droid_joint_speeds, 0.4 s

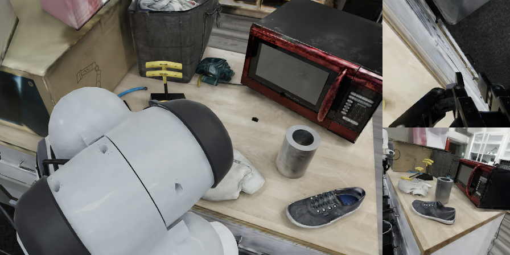R joints 40 -15 18 -164 22 156 -18, 214 318 44, 0 14 -99, -82 57 8, 26. Camera -151 -93 854, 62 22 -76, 33 -94 -1

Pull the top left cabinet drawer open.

[0.08, 0.39, 0.13, 0.13, -0.04, 0.36, -0.04, 0.71]
